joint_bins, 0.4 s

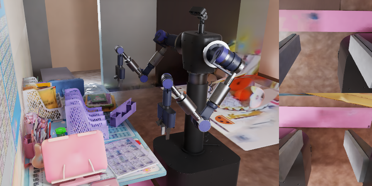R joints 120 -70 -68 -106 13 139 -4, 425 -459 135, 3 1 -100, 1 -100 -1, 45. L joints 57 84 -90 -108 -11 140 -22, 419 449 131, 1 -1 -100, 1 -100 1, 51. Camera 1016 1681 881, -32 -88 -34, -94 34 0

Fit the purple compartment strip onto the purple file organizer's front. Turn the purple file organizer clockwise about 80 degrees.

135 120 113 121 142 113 129 108 103 146 157 135 145 110 111 130
